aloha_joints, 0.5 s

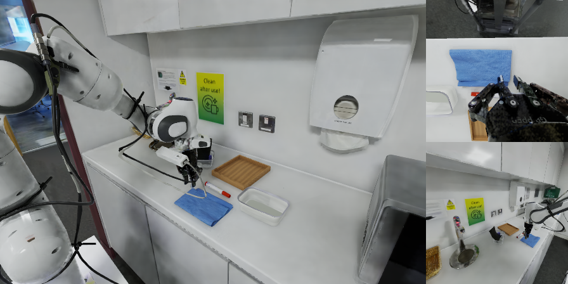R joints 0 -7 2 -137 2 130 -2, 477 23 67, -1 0 -100, -6 100 0, 34. Camera 28 -549 569, 66 64 -41, 69 -72 -2
[0.006, -0.114, 0.039, -2.387, 0.029, 2.270, -0.042, 0.39]

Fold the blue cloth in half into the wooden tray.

[0.012, -0.081, 0.048, -2.440, 0.027, 2.360, -0.022, 0.39]
